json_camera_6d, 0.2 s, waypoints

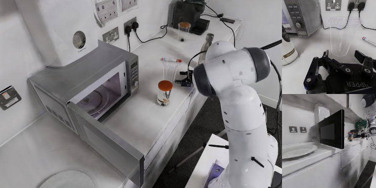R 230 -107 1140, -85 -13 51, 47 -62 62, 87. Camera 769, -1 -71 -70
{"arm": {"position": [0.230, -0.107, 1.140], "rotation": [-0.238, -0.770, -0.593, 0.473, -0.625, 0.621], "gripper": 0.087}}

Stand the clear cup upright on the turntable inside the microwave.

{"arm": {"position": [0.200, -0.121, 1.162], "rotation": [-0.266, -0.777, -0.570, 0.480, -0.620, 0.621], "gripper": 0.087}}
